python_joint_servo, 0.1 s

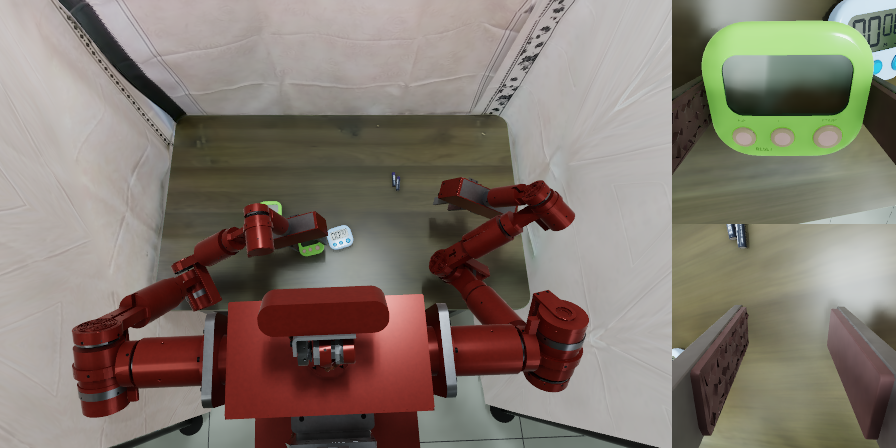R joints 137 -105 -53 -117 -19 143 -21, 368 -302 135, 27 35 -90, -23 -88 -41, 38. L joints -116 -101 156 -112 -26 112 -90, 294 47 62, 2 -31 -95, 12 -94 31, 68. Camera -16 -18 1202, 30 0 -95, -4 -100 -1
right.servo_j([2.398, -1.837, -0.917, -2.047, -0.330, 2.503, -0.364])
right.gripper.move(0.038)
left.servo_j([-2.018, -1.762, 2.730, -1.956, -0.462, 1.948, -1.566])
left.gripper.move(0.068)

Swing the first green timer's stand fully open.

right.servo_j([2.386, -1.830, -0.922, -2.043, -0.241, 2.498, -0.343])
left.servo_j([-2.027, -1.743, 2.720, -1.969, -0.479, 1.919, -1.508])
left.gripper.move(0.054)
